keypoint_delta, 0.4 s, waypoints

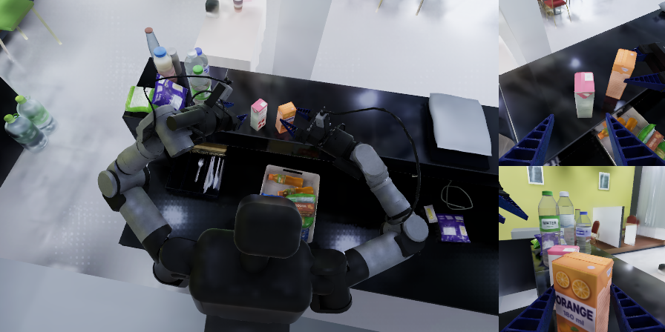R 145 841 635, -83 -10 55, 56 -3 83, 60. L -20 770 598, 60 47 64, 73 1 -69, 60. Camera 1352, 2 89 46, 100 -2 0

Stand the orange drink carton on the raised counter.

R501515507508499512493500489 L500500500503500497496500503
